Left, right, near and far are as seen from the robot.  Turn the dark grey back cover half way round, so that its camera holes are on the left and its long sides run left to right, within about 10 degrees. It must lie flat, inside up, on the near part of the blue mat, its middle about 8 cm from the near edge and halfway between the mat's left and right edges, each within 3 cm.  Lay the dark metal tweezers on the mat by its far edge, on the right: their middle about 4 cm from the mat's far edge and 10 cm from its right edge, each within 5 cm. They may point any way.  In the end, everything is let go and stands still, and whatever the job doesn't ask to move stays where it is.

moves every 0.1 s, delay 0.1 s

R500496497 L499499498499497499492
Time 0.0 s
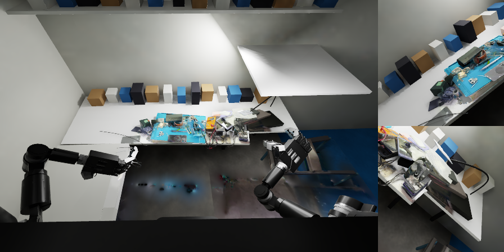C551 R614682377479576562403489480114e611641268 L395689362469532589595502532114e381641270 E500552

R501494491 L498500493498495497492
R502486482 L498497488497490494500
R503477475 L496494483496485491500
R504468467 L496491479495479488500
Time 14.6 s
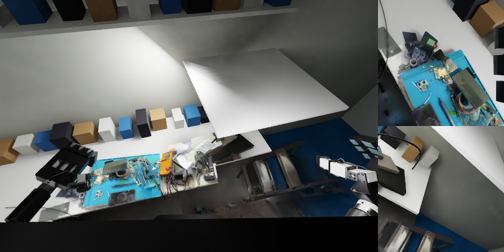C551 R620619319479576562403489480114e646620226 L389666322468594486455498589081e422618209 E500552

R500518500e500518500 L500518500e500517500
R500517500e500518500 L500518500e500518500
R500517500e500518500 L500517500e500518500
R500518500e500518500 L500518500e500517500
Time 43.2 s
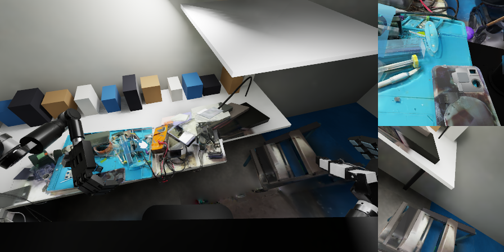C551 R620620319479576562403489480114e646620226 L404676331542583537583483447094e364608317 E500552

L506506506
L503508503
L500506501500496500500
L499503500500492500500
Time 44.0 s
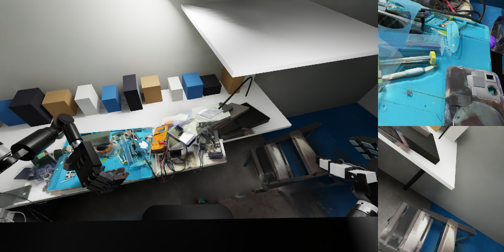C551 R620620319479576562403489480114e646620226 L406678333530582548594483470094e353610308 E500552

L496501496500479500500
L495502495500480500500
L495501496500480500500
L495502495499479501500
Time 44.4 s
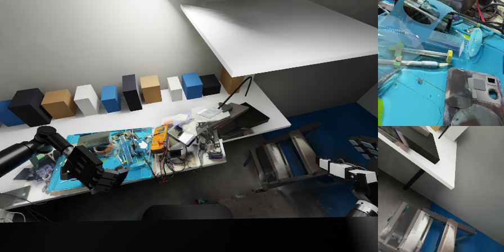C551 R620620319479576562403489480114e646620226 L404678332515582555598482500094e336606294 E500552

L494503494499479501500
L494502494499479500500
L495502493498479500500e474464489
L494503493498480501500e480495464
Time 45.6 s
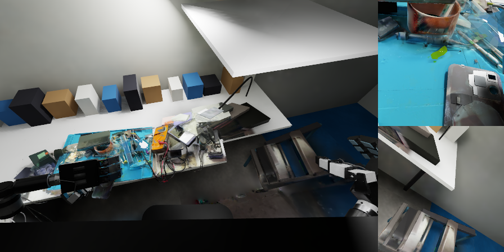C551 R619620319479576562403489480114e646620226 L399678326467583544561483578094e329608238 E500552

L495501497500479500500
L496501497500479500500
L497501496500479500500e541510459
L497501496500479500500e546510462
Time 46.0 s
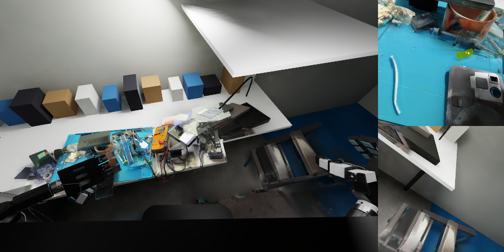C551 R619620319479576562403489480114e646620226 L397678325454583531533483593094e342611220 E500552

L499501496500479500500
L500501496499479500500
L501501496499479499500
L501500497500479500500
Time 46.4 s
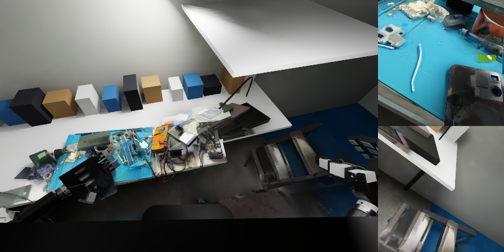C551 R619620319479576562403489480114e646620226 L396678323446583513500484599094e367614205 E500552

L501501497500479500500
L502501497500479499500
L503500497500479499500e586495494
L504500497500479499500
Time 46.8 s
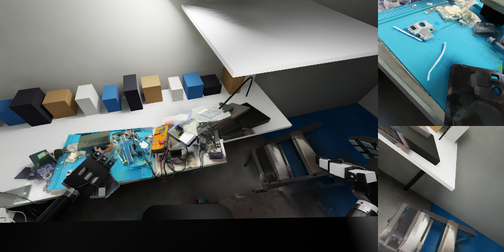C551 R619620319479576562403489480114e646620226 L396678322444583499473483595094e393614199 E500552

L504501498500480499500
L504501499500480498500
L503498499500489498500
L505498499499498496500
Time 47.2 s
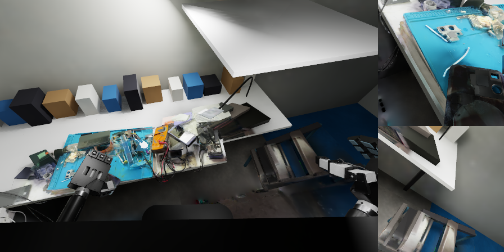C551 R619620319479576562403489480114e646620226 L398678322448584483446484583094e419609201 E500552

L500489501500508500500
L499482501500515500500
L498484500500513501500e431507489
L498489500500508501500
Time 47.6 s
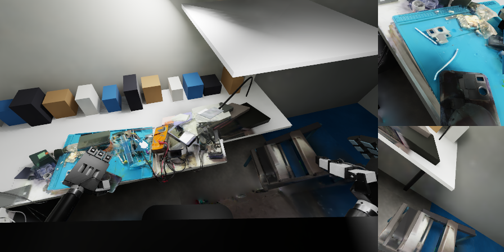C551 R619620319479576562403489480114e646620226 L397672322445583491460483590094e404611198 E500552

L500494501500503500500
hold
hold
hold
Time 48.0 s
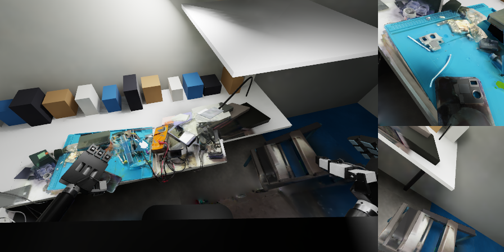C551 R619620319479576562403489480114e646620226 L397670322445583493463483591094e396610196 E500552

hold
L502501495500500499500
L504501490499501498500
L508501478498501497487
L512501468497501497487e520470480
L516502458496501495500
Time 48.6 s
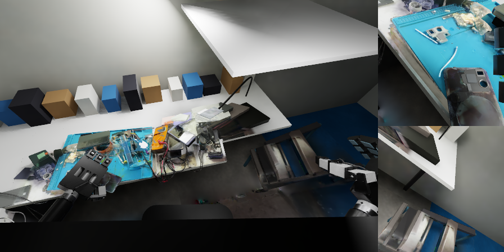C551 R619620319479576562403489480114e646620226 L400671313448585491463488592081e400603191 E500552

L517502452496501495500
L514502459497501495500
L512502467497501496500
L507508480498500498500
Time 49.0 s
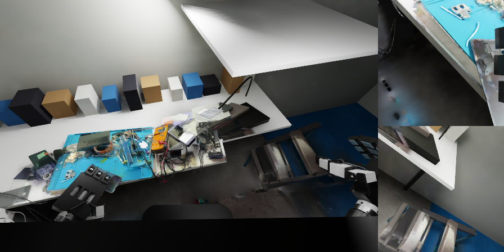C551 R619620319479576562403489480114e646620226 L407671297454588488464494593080e407589185 E500552

L502513493
L501513498e495508502
L501512500e493508502
L502507505
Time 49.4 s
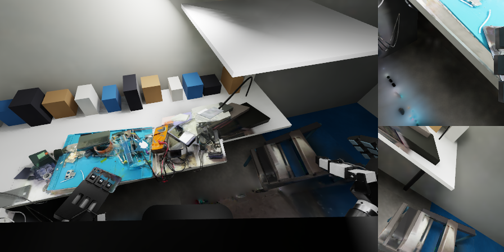C551 R619620319479576562403489480114e646620226 L407676294454588487464495593080e408587185 E500552

L502503510
L503501513
L504500515
L504500516
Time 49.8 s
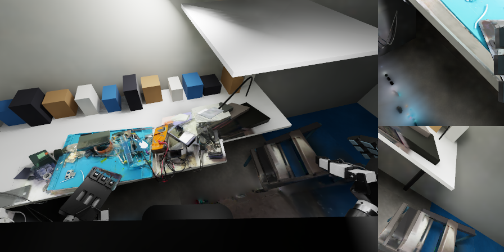C551 R619620319479576562403489480114e646620226 L408678298455588486463496593080e407592186 E500552

L504500516
L504500516
L504500518
L504500518
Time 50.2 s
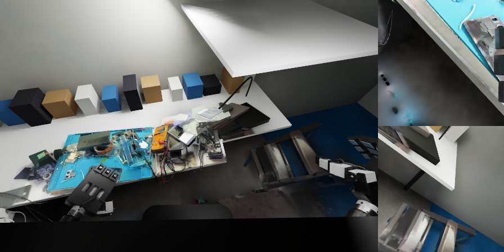C551 R619620319479576562403489480114e646620226 L410678306455588486463496593080e404599190 E500552

L504500518
L503500517
L503499518
L502499516
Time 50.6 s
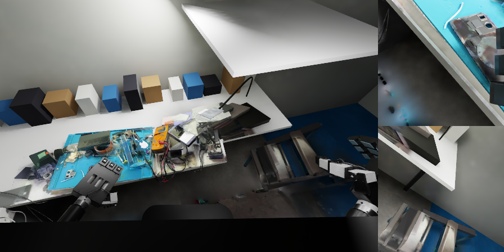C551 R619620319479576562403489480114e646620226 L412678313455588486463496593081e401606194 E500552

L502500513
L502500507
L501500502
hold
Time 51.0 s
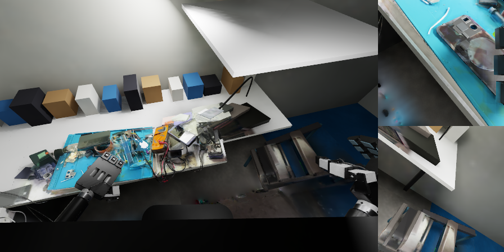C551 R619620319479576562403489480114e646620226 L412677317455588487463495593080e400610196 E500552

hold
hold
L500496498
L499491496
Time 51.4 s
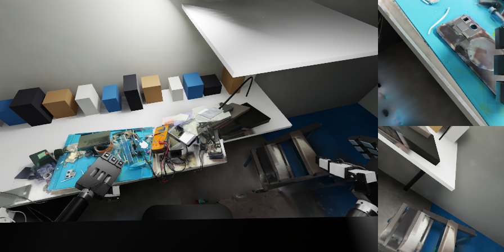C551 R619620319479576562403489480114e646620226 L412677317455588487463495593080e399609196 E500552

L495481494e484492493
L491474492
L491472490
R501498499 L485468491
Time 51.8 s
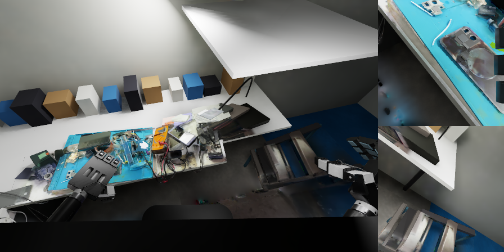C551 R620623320479575562403489480114e646621226 L410671314457589486463496593080e397606193 E500552

L487476493
R500503500 L492485495e509480497
R500506500 L497493498e506491499
R501508499 L498498500
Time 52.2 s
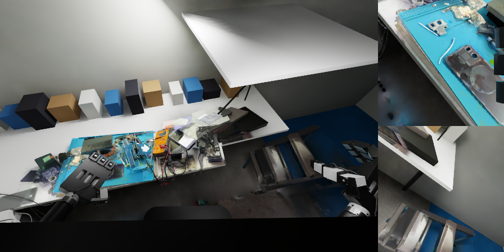C551 R620627320479576562403490480114e646621226 L406669312455588487463495593080e400603191 E500552

R500508500
R500506500
R500503500
hold
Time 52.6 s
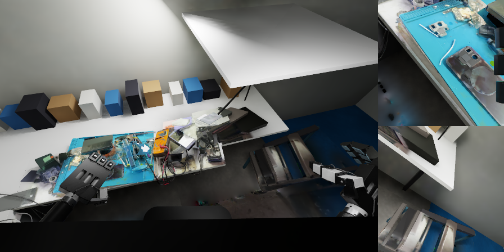C551 R620629319479576562403489480114e646621226 L406669312455588487464495593080e400603191 E500552

hold
hold
hold
hold
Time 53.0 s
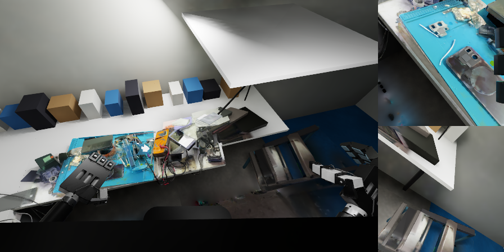C551 R620629319479576562403490480114e645621226 L406669312455588487464495593080e400603191 E500552

hold
hold
hold
hold
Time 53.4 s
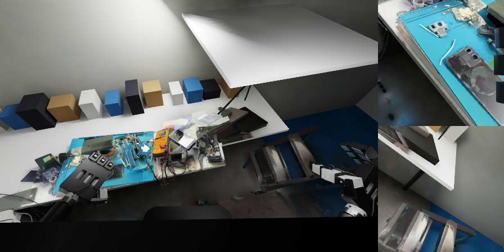C551 R620629319479576562403490480114e645621226 L406669312455588487464495593080e400603191 E500552

hold
hold
hold
hold
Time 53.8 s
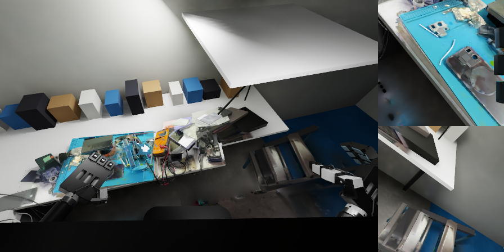C551 R620629319479576562403490480114e645621226 L406669312455588487464495593080e400603191 E500552

hold
hold
hold
hold
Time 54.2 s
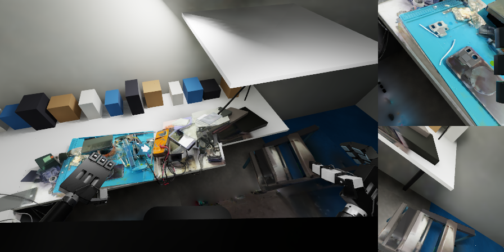C551 R620629319479576562403490480114e645621226 L406669312455588487464495593080e400603191 E500552

done
